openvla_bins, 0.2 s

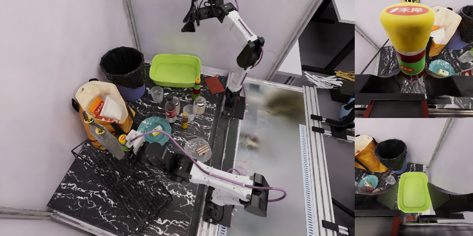R 37 -522 978, -96 5 28, 11 -85 52, 86. L -191 132 709, -87 -25 44, 45 -76 47, 51. Camera 972, 0 -52 -86

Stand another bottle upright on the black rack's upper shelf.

128 128 128 128 128 128 255 117 136 137 129 128 123 32
